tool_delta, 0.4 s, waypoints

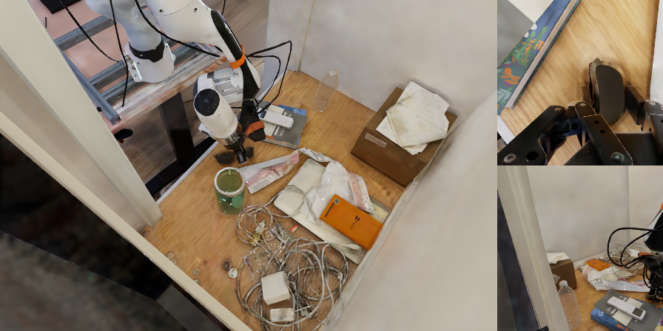R 1 983 562, 27 96 10, 30 2 -95, 40. Camera 997, 2 88 47, 100 -2 0

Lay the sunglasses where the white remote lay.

R495500501501498498460
